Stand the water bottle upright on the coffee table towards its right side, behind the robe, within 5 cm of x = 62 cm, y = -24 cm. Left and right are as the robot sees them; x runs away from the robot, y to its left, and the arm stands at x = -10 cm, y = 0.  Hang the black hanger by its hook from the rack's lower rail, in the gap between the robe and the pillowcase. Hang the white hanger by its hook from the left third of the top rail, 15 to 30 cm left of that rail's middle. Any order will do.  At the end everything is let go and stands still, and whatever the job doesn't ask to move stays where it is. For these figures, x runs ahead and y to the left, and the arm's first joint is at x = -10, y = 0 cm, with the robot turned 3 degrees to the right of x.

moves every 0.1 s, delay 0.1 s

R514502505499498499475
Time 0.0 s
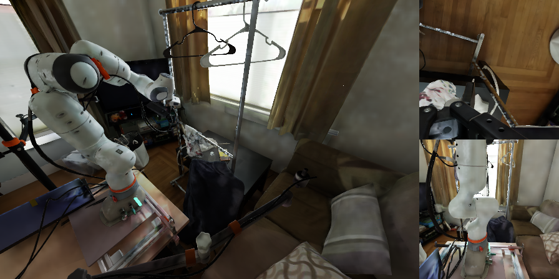C535 R419629488476596516417471547089e388522377

R528504510497497498475
R542506516496495497478
R539505515496495498489
R542506517495495499500
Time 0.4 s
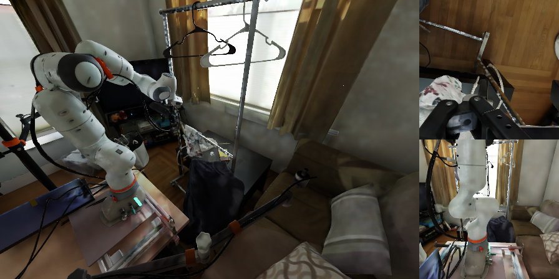C535 R424630490478596514415474546065e390522380

R543506518495494499500
R548506519494493498500
R540504516495494498500
R541505517495494498500
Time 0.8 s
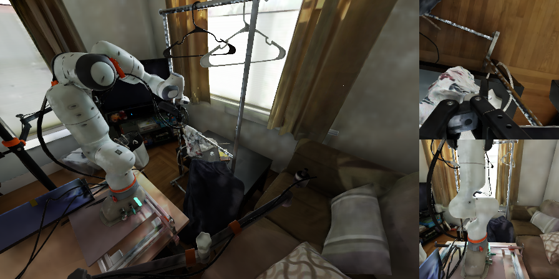C535 R436632494479597510413477544064e395523389

R543505517495494498500
R547505518494493498500
R540504515495494499500
R542504517495494499500
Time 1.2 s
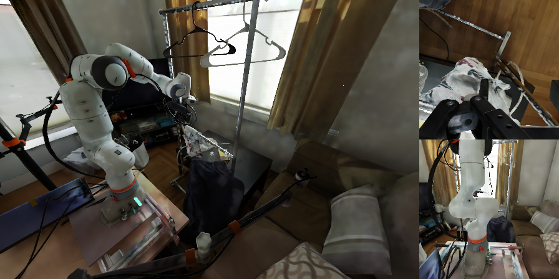C535 R446634498481598505411481541064e401525398

R544505518495494498500
R549505519494493498500
R540504516495494498500
R542504516495494498500
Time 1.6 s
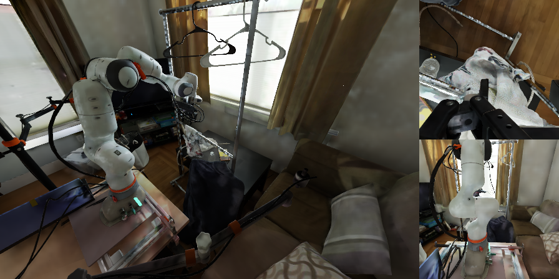C535 R457636502483599501409484538064e407529406

R544505517495494498500
R549504518494493498500
R541503516495494498500
R543504517495494498500
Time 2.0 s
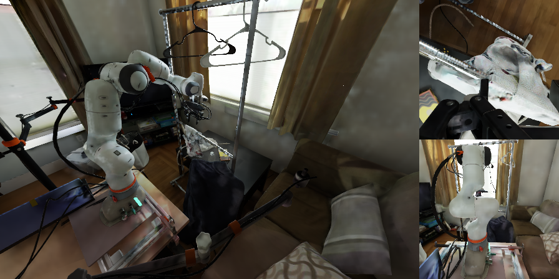C535 R468637506485599496407487534064e413534414

R545505518495494498500
R549505519494494497500
R542504516495495498500
R543508517495494498500
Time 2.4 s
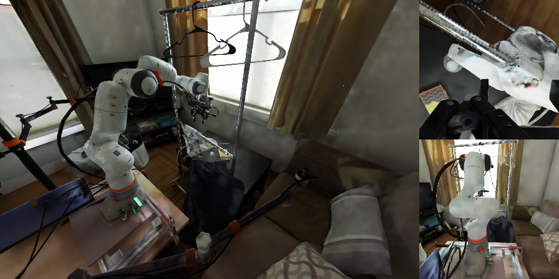C535 R481639510488599491405491530064e420543422

R544512517495494498500
R548515518495494497500
R540512515496495498500
R537519515496495498500
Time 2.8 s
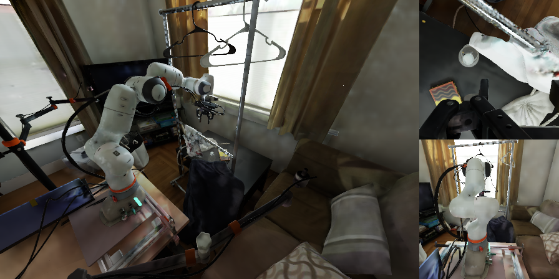C535 R490643514490599487404494527064e425551428

R535525514496495498500
R537531514496495498500
R530526511496496498500
R525531509497496498500
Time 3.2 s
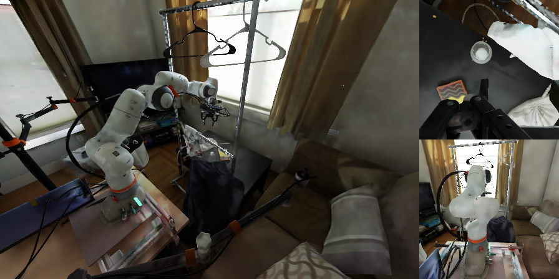C535 R499652517492598483403496524064e431563435

R521535508498497498500
R518539507498497498500
R516531505499497498500
R514534505500497498500
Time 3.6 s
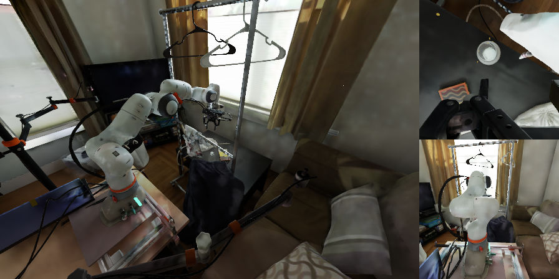C535 R502663518492598480403496523064e434573438

R513536505501498498500
R512541504501498498500
R511534504501498498500
R510536504501498498500
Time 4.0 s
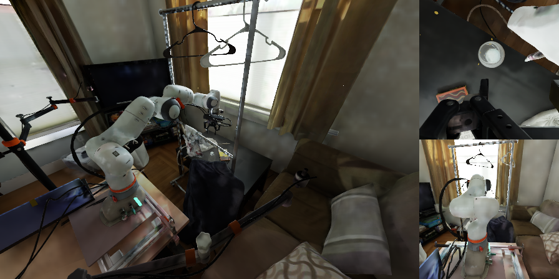C535 R502674518492598480403496522064e436579440

R510538505501498498500
R510540505502498498500
R509534505502498498500
R509532505502498498500
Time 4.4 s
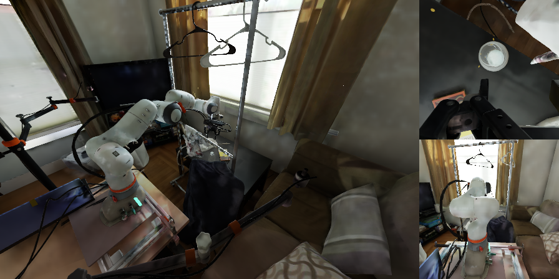C535 R503684518492598479403497522064e436584441

R509526505502499498500
R509522505
R509519505
R509516505
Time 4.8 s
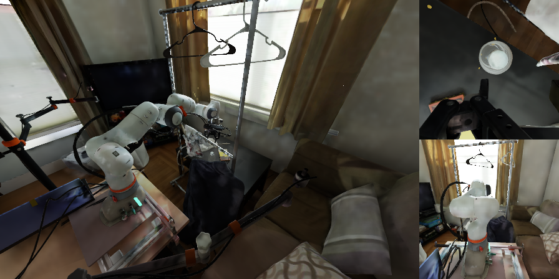C535 R503693518492598480402497522064e437589442

R509514505
R508512505
R508510506
R508510506
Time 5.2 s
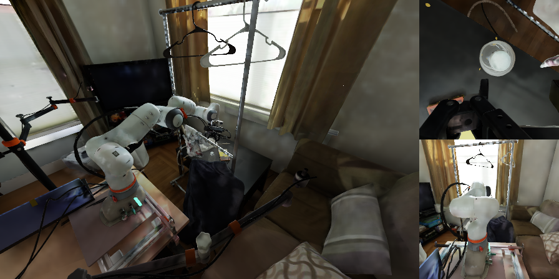C535 R503698518492598479402497522064e437592442

R508510506
R508508505
R508505505
R508502505
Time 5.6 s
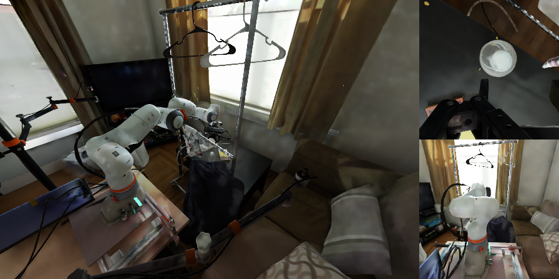C535 R503700518492598479402497521064e438594442

R508500505
R507500505
R507500504
R506501503
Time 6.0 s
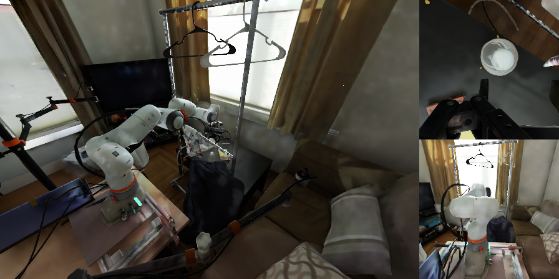C535 R504700518493598480402497521064e438595442

R504501502
R502501501
hold
hold
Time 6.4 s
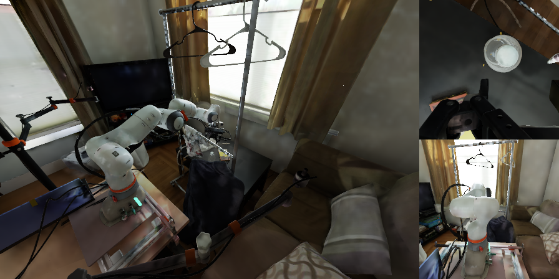C535 R505700519494598481402498522064e438595442

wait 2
R499514494
R499527489499502500500
R499529487
R498536484498503501500
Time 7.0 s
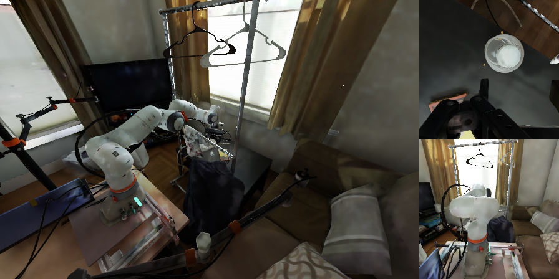C535 R505705518494598481402498521064e438598442

R498537483498503500500
R498527487499503500500
R497525490
R496523491
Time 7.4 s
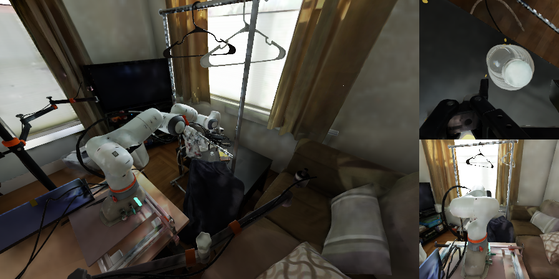C535 R505714515494598480402498522064e439602442

R496517493
R496513494
R496509495
R496506496
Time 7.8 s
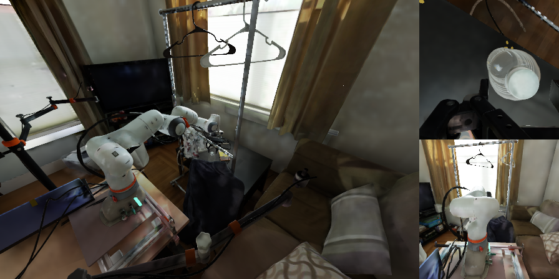C535 R505719513494598480402498522064e439604442

R497504496499502500460
R497502497499502500460
R497501497499502500460
R497501497500502500460
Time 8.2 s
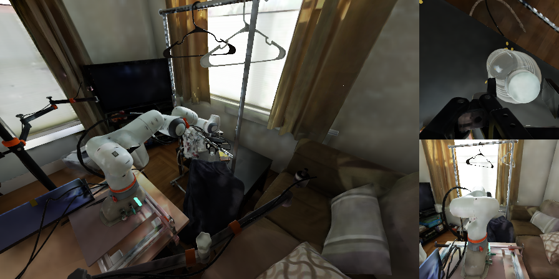C535 R505720513494598480402498522040e439605442

R498501497500502500460
R497501497499503500470
R496501497499502501471
R496501497499502501471
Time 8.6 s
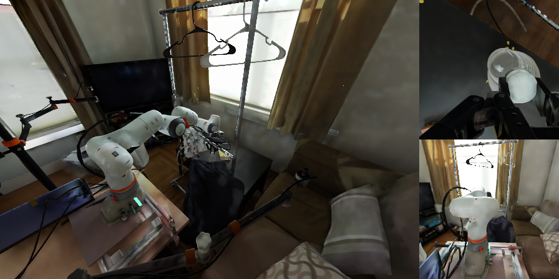C535 R505720513494598481403498522029e439605442

R496501497499502501471
R496501497
R496501497
R496501497
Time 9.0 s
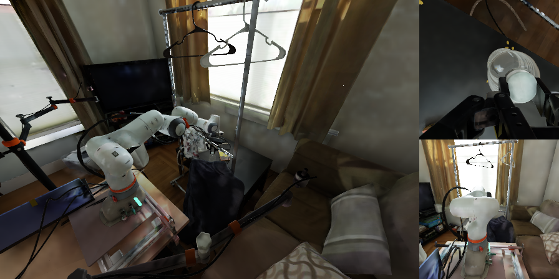C535 R505720513494598481403499524029e439604442

R496501497
R496494497
R496488497
R496481497
R497475498
R498476499
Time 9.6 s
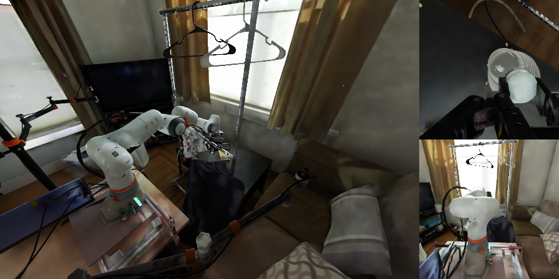C535 R505719513493598480403498524029e439603442

R498479500
R497485499
R497489499
R497491499
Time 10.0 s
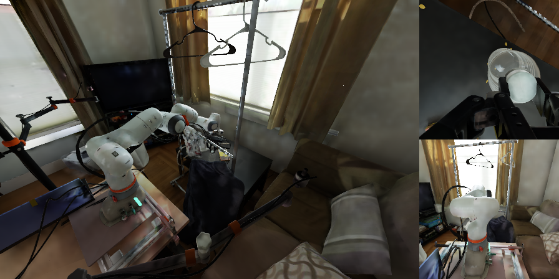C535 R505716513493598480403498525029e439600442

R497491500
R498491501
R498493501
R499496499
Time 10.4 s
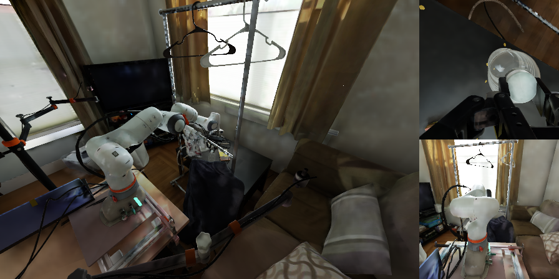C535 R504715513493598480403498525029e439599442

R499498498
R500500498
hold
hold
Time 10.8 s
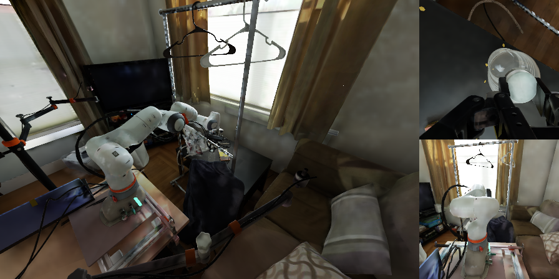C535 R504714512493598480403498525029e439598442

hold
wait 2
R512501491501497500490
R524501481501494499490
R534501473501491499490
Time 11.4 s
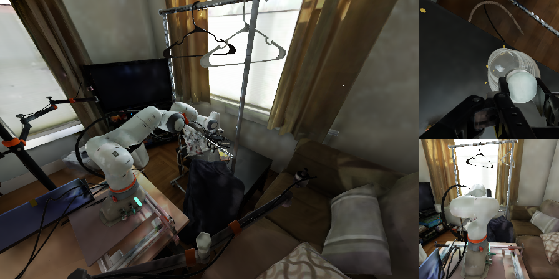C535 R505714511493598479403498524029e439598442

R531501476501492499490
R533501475502491499490
R535501475502490499490
R538501472502488498490
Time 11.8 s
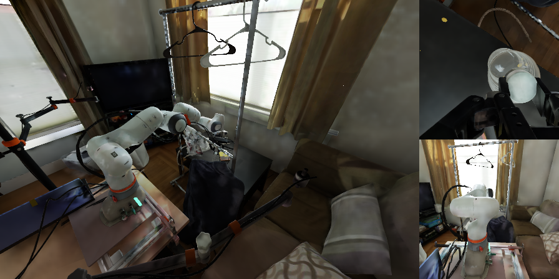C535 R514714503493597479402497519029e443597439

R532500477502490498490
R533501476502489498490
R534500475501489497490
R538500473501488497490
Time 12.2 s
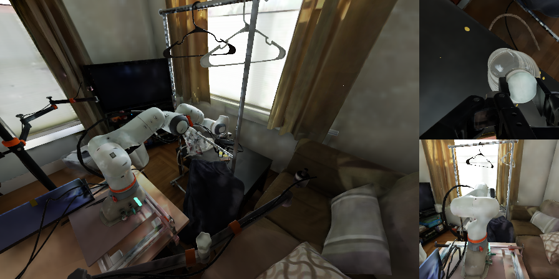C535 R523714495495598479401497511029e446597436

R531501478501490497490
R533501477502489498490
R535501476502488497490
R537502475502488497490
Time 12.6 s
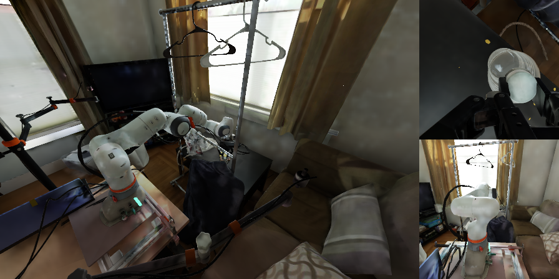C535 R533713486497598479400498503029e450597432

R533502478501490497490
R529506482501491498490
R526508487501491497490
R524510491501492497490
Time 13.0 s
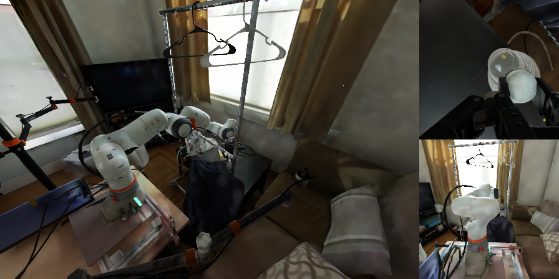C535 R539713479498598479400498497029e452597429

R523512494502492497490
R522512497502493497490
R519514500502494496490
R516515503502495496490
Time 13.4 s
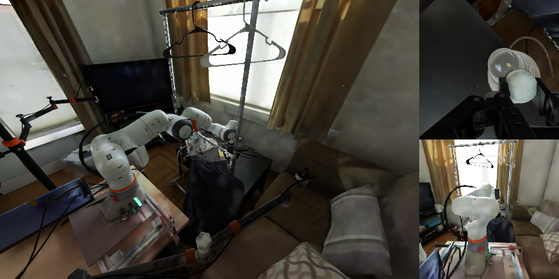C535 R542714475499598479400497493029e454598427

R514517505501496496490
R513517506501496496490
R513516506501496496490
R513513505501496497490
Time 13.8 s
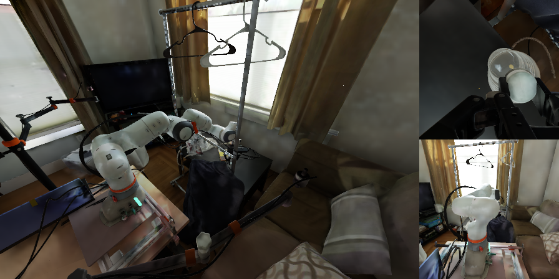C535 R543717475499598479400497493029e454600427

R513510505502496497490
R513507505502497497490
R512506504502497497490
R512506504502497497490
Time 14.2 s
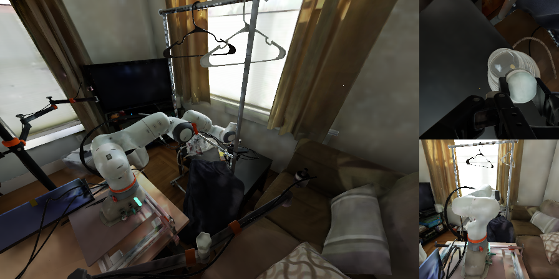C535 R543718476499598479400498492029e454602427

R512506504501497497490
R510506504501497497490
R507505504501498498490
R504504504
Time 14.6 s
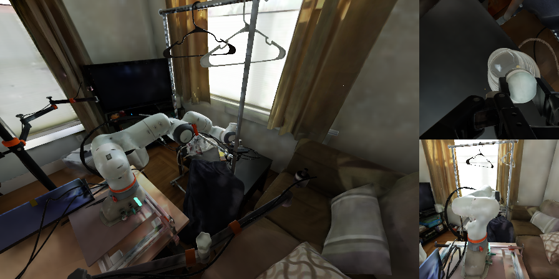C535 R546719476502598479401500490029e454604427

R501501503
hold
hold
R499498500
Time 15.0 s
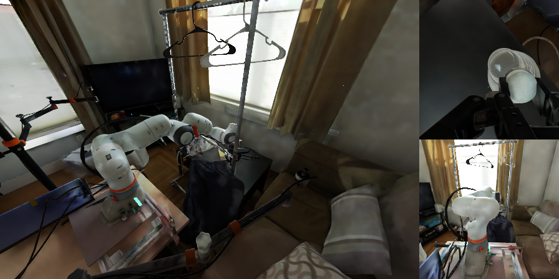C535 R546720477503598480401501489029e454606427

R498499499
R498499498
R498499498
R498499498
R498499498
R498499498
R498499498
R498499498
R498499499
R498499499
R498499499
R498499499
R499499499
R499498500
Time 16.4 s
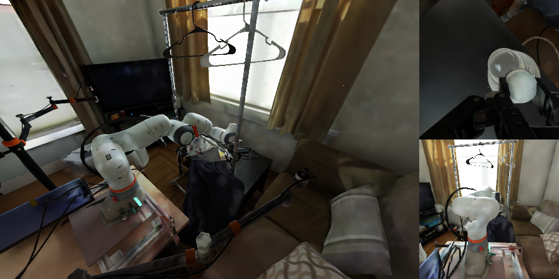C535 R546720476503598480401501489029e454606427

R500498500
hold
R499499500500500500535
R499500500500500500535
